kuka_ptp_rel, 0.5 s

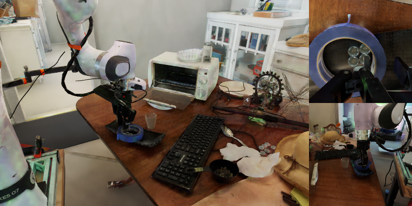R joints 17 11 19 -144 -4 150 14, 348 270 48, -11 -3 -99, -43 90 2, 39. Camera 226 -481 542, 30 84 -46, 94 -34 -1

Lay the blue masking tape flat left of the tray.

PTP_REL {A1 -0.07, A2 -0.03, A3 0.03, A4 -0.01, A5 0.36, A6 0.02, A7 -0.46}
GRIP(0.0)
